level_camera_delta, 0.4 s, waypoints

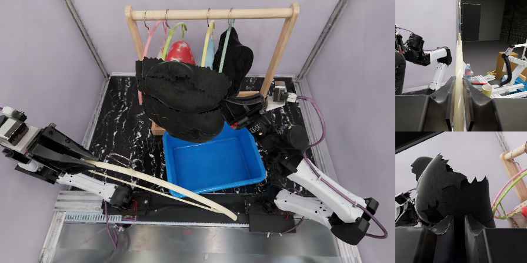R 50 439 352, -65 -58 50, 23 47 85, 10. L -229 423 173, 86 -42 -28, -31 -1 -95, 11. Camera 972, -1 87 50, 100 1 0

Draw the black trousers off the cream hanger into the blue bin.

R534555492491461491490 L500500500500500500489
